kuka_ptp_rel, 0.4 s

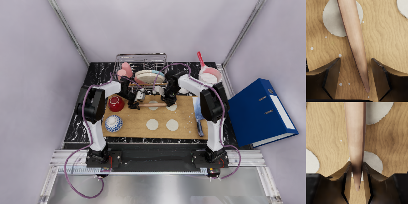R joints 28 120 92 -57 -25 -59, 333 -80 55, -12 41 -90, 99 0 -14, 20. L joints -15 115 74 -43 48 86, 338 110 40, -12 -74 -67, -97 21 -6, 56. Camera -121 11 854, 51 1 -86, 0 -100 -1

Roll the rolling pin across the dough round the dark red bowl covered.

R: PTP_REL {A1 0.04, A2 0.74, A3 -2.35, A4 2.43, A5 -0.35, A6 0.06}
R: GRIP(8.4)
L: PTP_REL {A1 0.02, A2 -0.05, A3 0.04, A4 -0.10, A5 0.29, A6 0.70}
L: GRIP(55.6)
